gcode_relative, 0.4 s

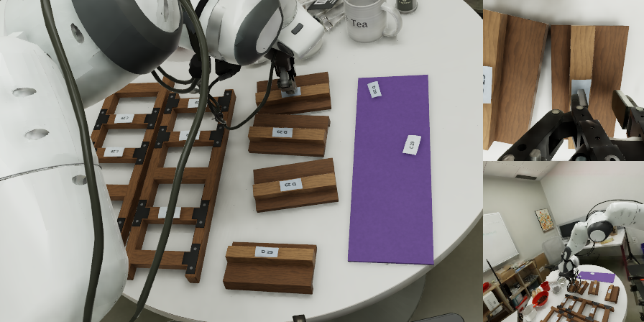R 692 -197 49, 17 -3 -99, 97 -17 17, 33. Camera -84 -175 853, 61 10 -79, -15 -96 -23

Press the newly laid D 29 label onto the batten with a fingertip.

G91 G1 X-1.2 Y0.6 Z30.7 A-0.1 B0.2 C0.1 S41.3
